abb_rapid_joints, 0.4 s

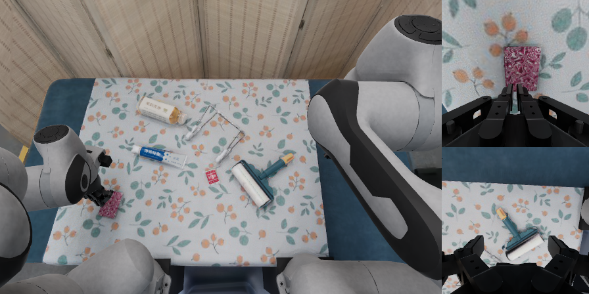R joints 0 -40 0 -154 1 113 44, 329 -250 312, 0 1 -100, -100 0 0, 85. L joints 35 -5 -8 -169 19 150 -22, 231 391 62, -26 6 -96, -22 -98 0, 7. Camera 66 3 884, 39 0 -92, -1 -100 -1
T_ROB_R: MoveAbsJ [-0.5,-40.4,-0.3,-154.2,0.7,113.5,43.9], vmax, fine, tool0;
T_ROB_R: g_MoveTo 84.9;
T_ROB_L: MoveAbsJ [35.2,-5.1,-7.9,-168.7,18.5,150.0,-21.9], vmax, fine, tool0;
T_ROB_L: g_MoveTo 6.9;

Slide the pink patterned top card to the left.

T_ROB_L: MoveAbsJ [35.3,-3.7,-7.9,-168.5,19.9,151.0,-23.4], vmax, fine, tool0;
T_ROB_L: g_MoveTo 7.2;
